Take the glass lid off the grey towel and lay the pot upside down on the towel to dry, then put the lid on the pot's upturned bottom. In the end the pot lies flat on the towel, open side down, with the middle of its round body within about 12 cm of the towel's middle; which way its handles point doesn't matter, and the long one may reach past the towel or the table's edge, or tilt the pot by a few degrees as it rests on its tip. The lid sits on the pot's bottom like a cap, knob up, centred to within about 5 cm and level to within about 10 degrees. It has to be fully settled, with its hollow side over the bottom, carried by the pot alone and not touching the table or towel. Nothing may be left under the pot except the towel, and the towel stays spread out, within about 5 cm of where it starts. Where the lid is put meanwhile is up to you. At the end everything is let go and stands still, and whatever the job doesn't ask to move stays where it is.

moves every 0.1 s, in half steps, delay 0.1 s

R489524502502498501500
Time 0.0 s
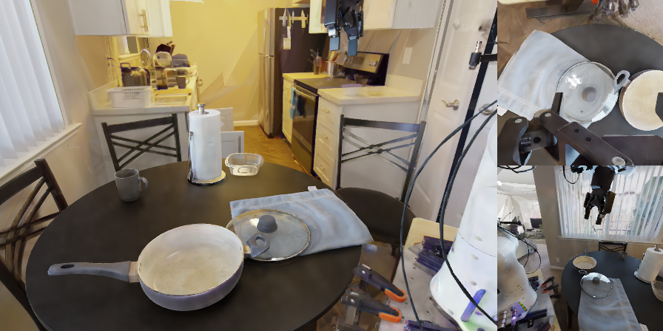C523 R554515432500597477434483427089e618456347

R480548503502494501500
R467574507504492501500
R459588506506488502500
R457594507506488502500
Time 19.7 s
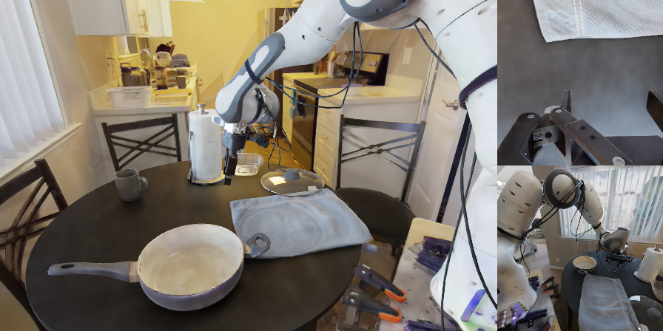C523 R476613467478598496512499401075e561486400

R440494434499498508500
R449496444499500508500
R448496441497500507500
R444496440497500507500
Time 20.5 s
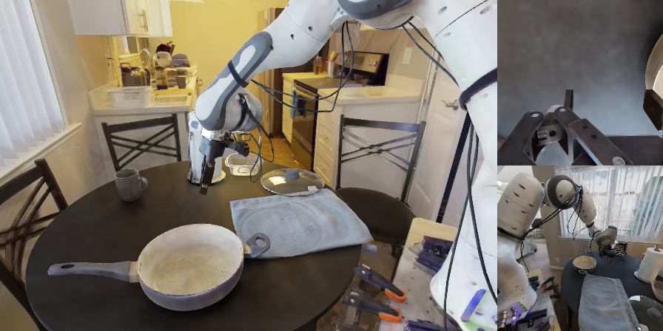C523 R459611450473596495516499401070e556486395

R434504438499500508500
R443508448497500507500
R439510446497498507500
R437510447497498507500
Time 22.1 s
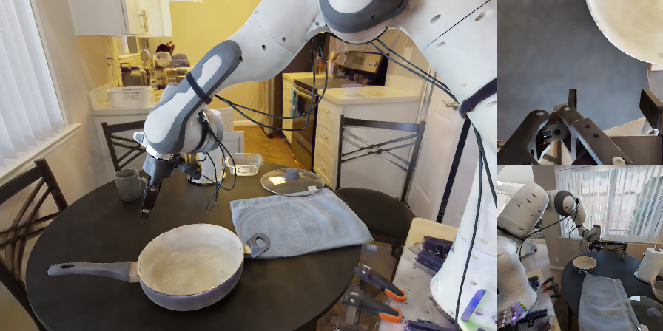C523 R426610415463593492521500402064e543492384

R418510446498498510500
R429510457499498508500
R427512456499498508500
R423512455499498508500
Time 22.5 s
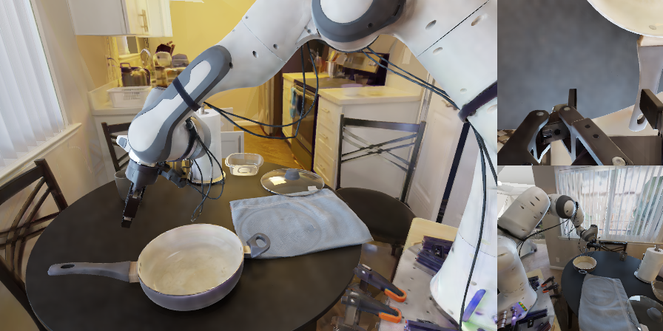C523 R417610406460591491522500403064e539495381

R416510450499498508500
R428512459500498506500
R426514458500498506495
R422516457500498506495
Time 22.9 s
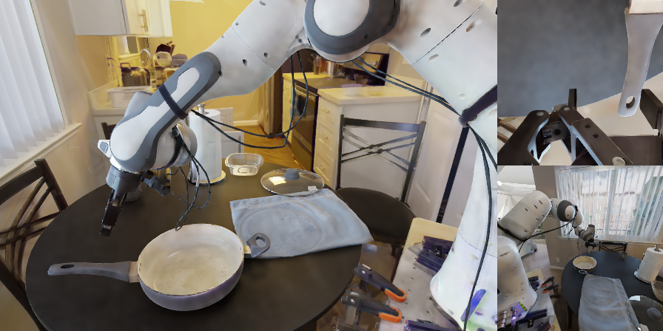C523 R408610398458590489524500403064e536500378

R418516453500498506500
R431518462
R430522460500498504500
R431524462500498504500
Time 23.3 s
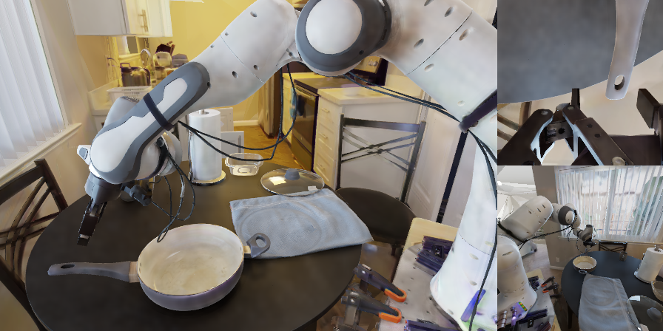C523 R400610390455589488525500403059e532505375

R432524465
R439524470501498503500
R450522478
R459522484500498500500
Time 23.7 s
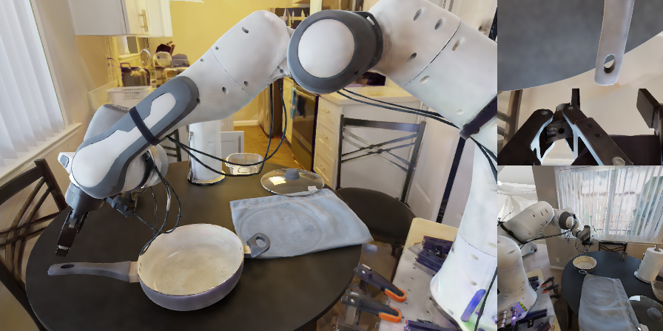C523 R391611382452587488526501403059e528512371

R467522491
R470522495
R474522496501498498500
R476520495
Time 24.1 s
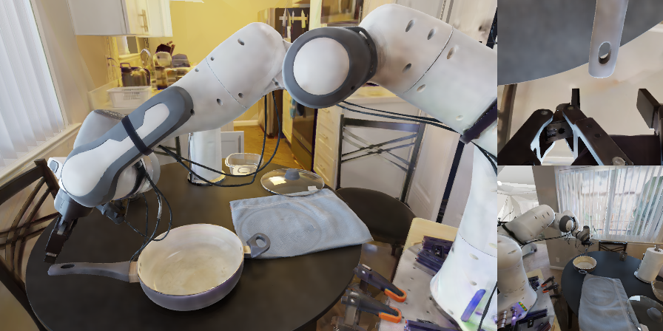C523 R387613379451586488526501403059e526517369

R479520494
R481520495501498498500
R482520497
R487518501
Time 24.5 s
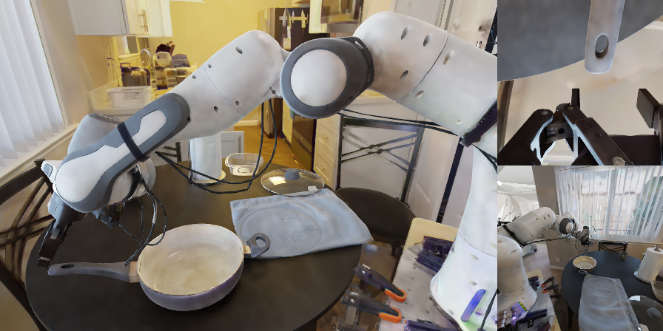C523 R384613377450586487527501404059e525520368

R490516505
R493514506
R494512509
R497512507
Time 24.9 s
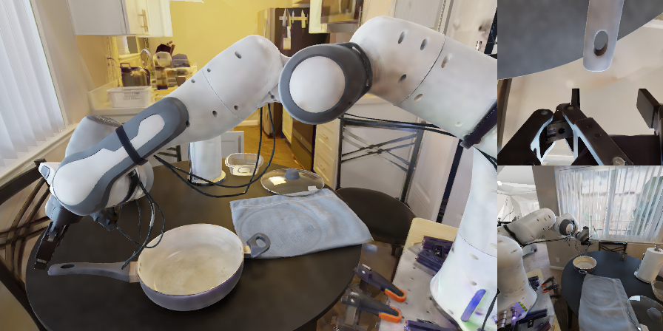C523 R383614376450586487527502404059e525522368

R497514507
R497512507
R496506505
R495502502
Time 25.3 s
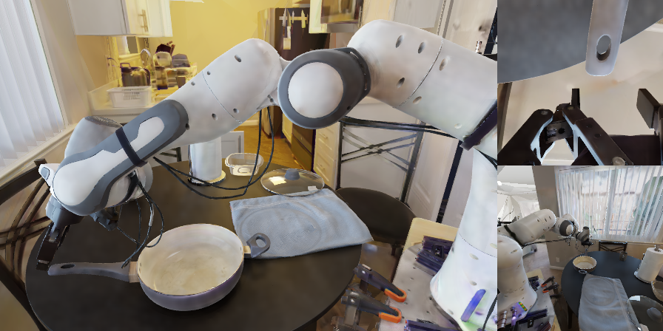C523 R383616377451586487527501404059e524524368

hold
hold
hold
hold
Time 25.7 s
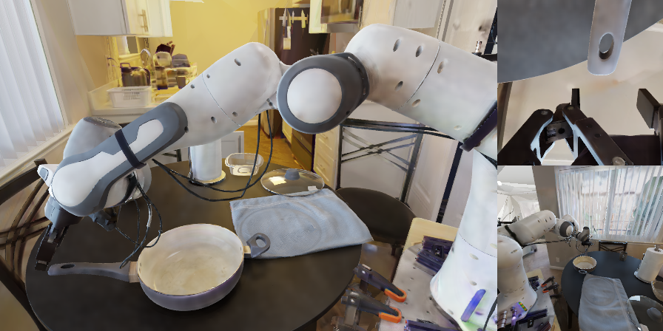C523 R382616377451586487527501404059e524525368

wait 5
R504520501500502500500
R502538505
R502538505
R499542504
R492536503
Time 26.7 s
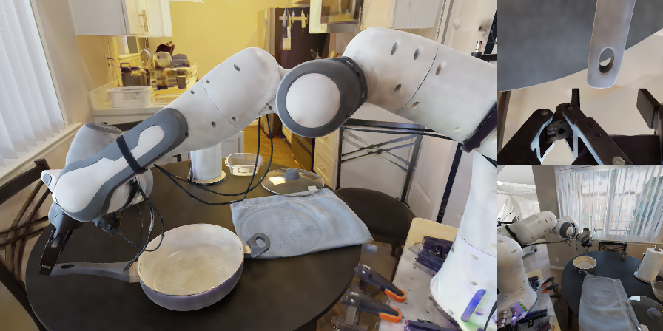C523 R384620378453587487527501404059e524527368

R488530504
R486526503500502506500
R487520501502502507500
R487516501502500507500
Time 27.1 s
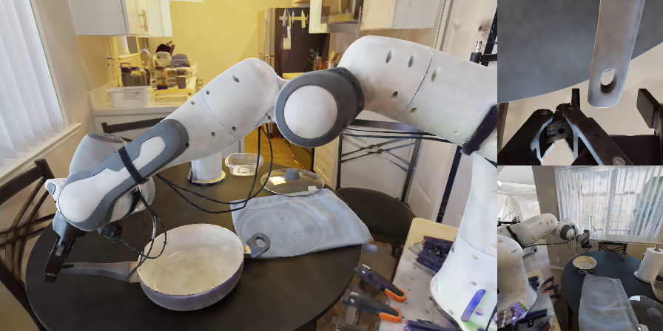C523 R384625378454588487526500404059e524531368

R485514500502500507500
R484514502502500507500
R484512502502500507500
R486512503502500507500
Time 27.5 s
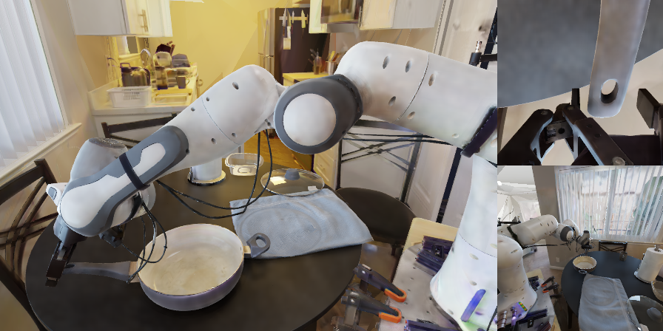C523 R384628378454588487526500404059e523533367

R487506501502500507500
R487502501502500507500
R487498501502500507500
R489498502502500507500
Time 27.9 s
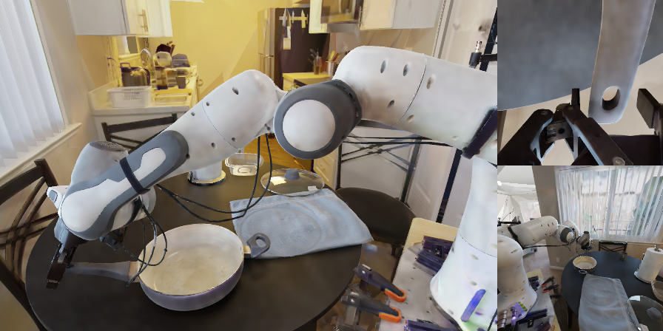C523 R384629378454588487526500403059e523535367

R489498502502500507460
R489498502502500507460
R490498503502500507460
R493500502500500504460
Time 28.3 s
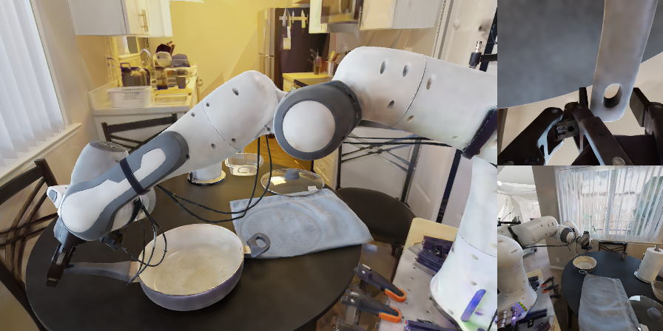C523 R383629378452587488526501403041e523535367

R496500500501500503465
R496500499499498502471
R496500499499498502471
R498500499499498502471
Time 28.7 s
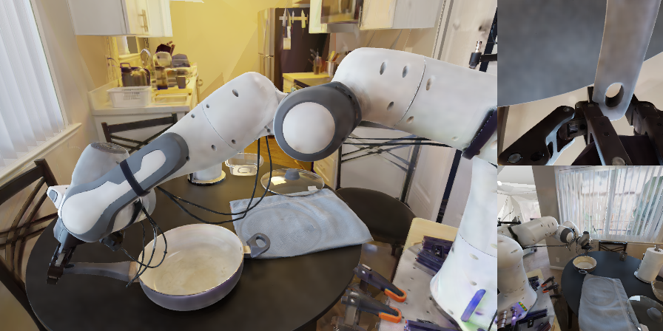C523 R383629378451587488526501403029e523536367

hold
hold
hold
hold
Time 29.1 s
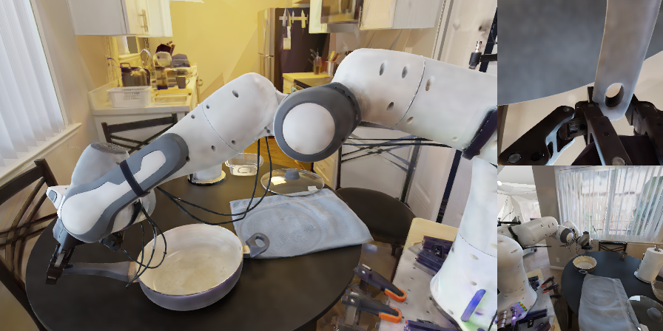C523 R383629378451586488526501403029e523536367

hold
hold
hold
hold
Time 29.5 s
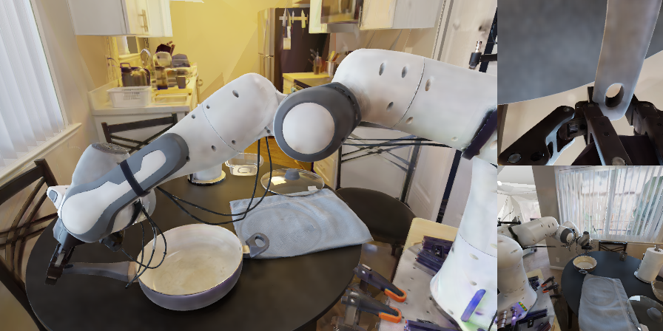C523 R383629378451586488526501404029e523536367

R502484501
R502468501
R502438501
R502408501
R503370499501500496490
R509346495500500494490
R520332493500500489490
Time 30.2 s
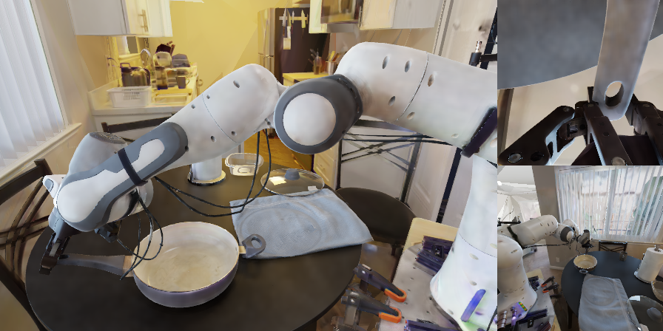C523 R380620379448585488526503404029e524531368

R530328495499502487490
R541330499500504485490
R549334502500504483490
R559342504501506481490
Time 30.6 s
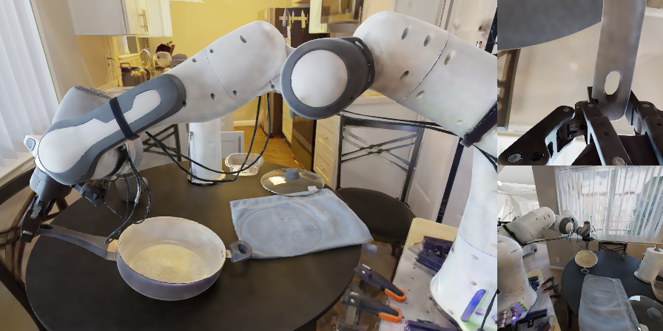C523 R378596378448584487528503404029e526518368

R566348507501506481490
R575358510502508479490
R583364513502508477490
R592372517504508474490
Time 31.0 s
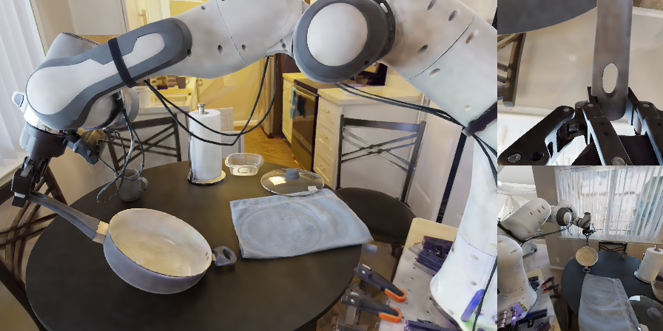C523 R381576378451586487529502404029e530505367

R596376518504508474490
R602380520506508472490
R606384520506510472490
R610388521506510474490
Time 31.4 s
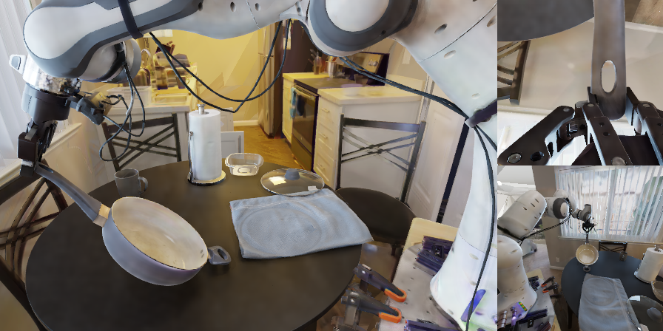C523 R390561381459590488530501405029e534495367

R614392521506510474490
R618398522506510474490
R620402523506512472490
R620410523506512472490
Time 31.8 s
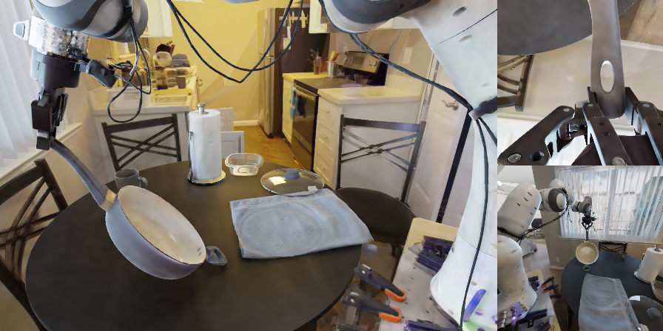C523 R400548383468594490531501405029e540487366

R616416522506512474490
R610424520505512476490
R608430521506512479490
R604436519506514479490
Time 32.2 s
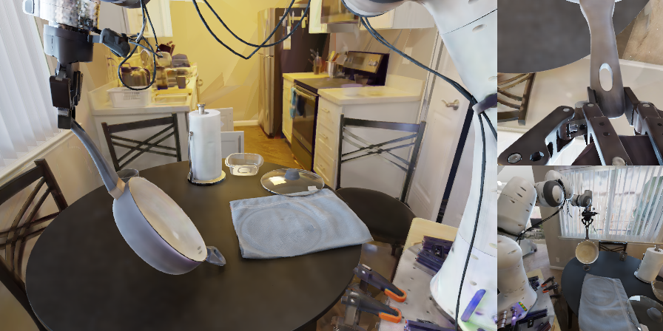C523 R411540386477597493532500405029e544482366

R601438516505514481490
R597442514505514481490
R595446516505512483490
R591448514505512483490
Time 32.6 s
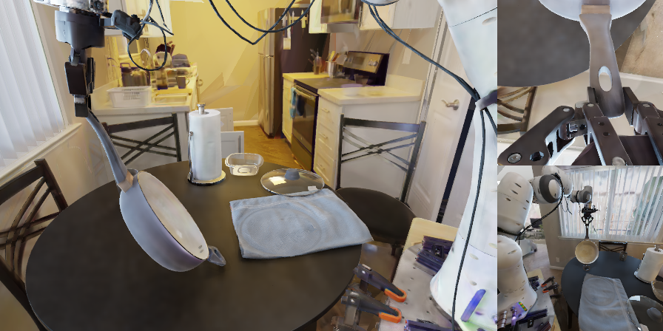C523 R419535388483598495532500405029e548478365

R591450514505512483490
R591450514505512483490
R589450513505512483490
R589450513505512483490
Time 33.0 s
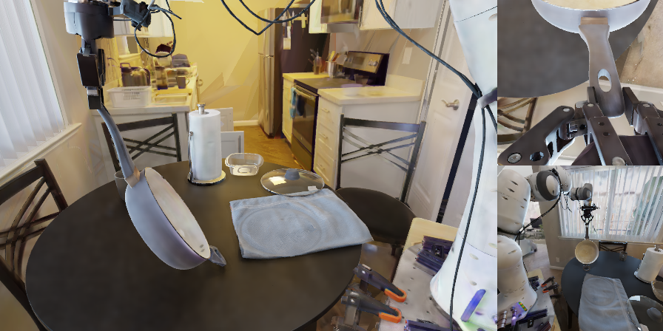C523 R425532390489599496532500405029e550476365

R589450513505512483490
R589450513504512484490
R591448514504512484490
R591446514505512487490
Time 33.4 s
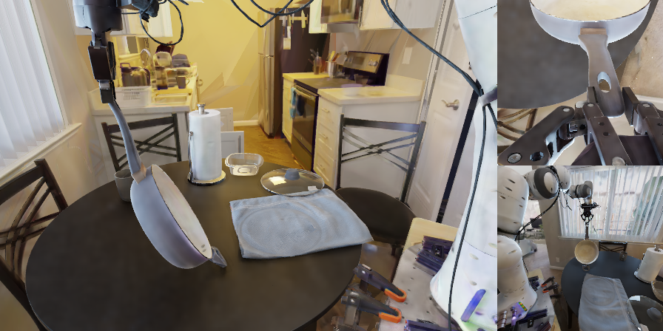C523 R431530391494600497531499405029e552474365

R591444514505512487490
R592444512504510489490
R592442512504510489490
R592440519506510491490
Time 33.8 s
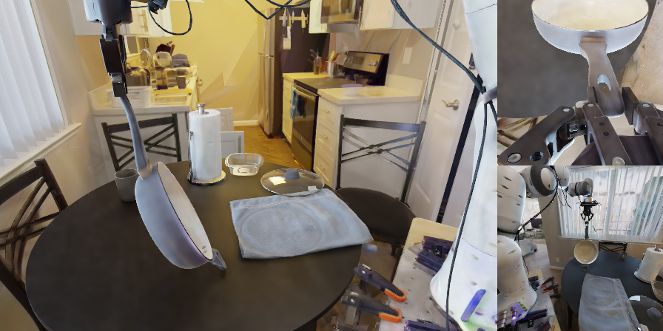C523 R436527392497600498530499405029e554472365

R592438523505508493490
R590436533504508495490
R592436540504510495490
R591438553504512495490
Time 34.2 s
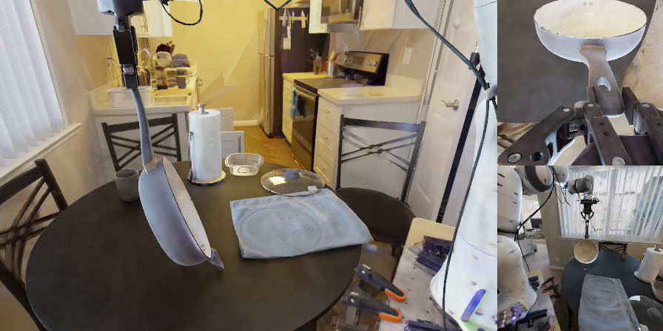C523 R442524394499600498530499405029e558470364

R589440563502512494490
R580448576501512498490
R569454587500514500490
R557458568499512502490
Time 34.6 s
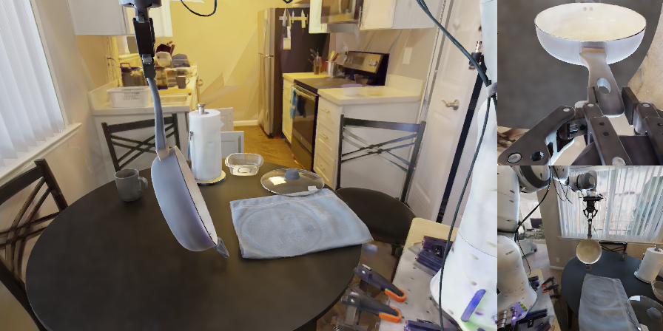C523 R448520405499600500527500404029e562468366

R547462566498512506490
R534464567496512509490
R527464558496512511490
R522466571497512514490
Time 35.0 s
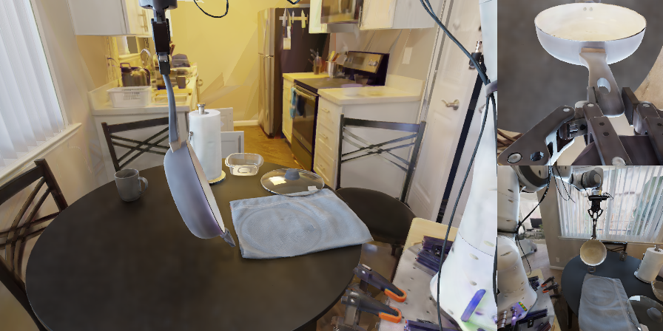C523 R452520417498600499525500403029e563468369

R518470580498514516490
R515470572499512514490
R513470576497512514490
R513470578497512512490
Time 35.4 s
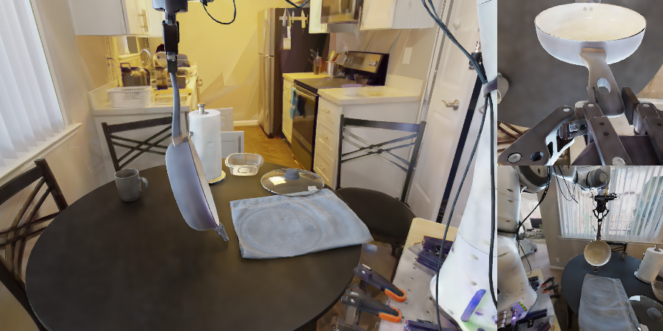C523 R453520429492600498522500402029e563468372

R510466573498512510490
R507464571499512508490
R504464562499510508490
R501468552500508506490
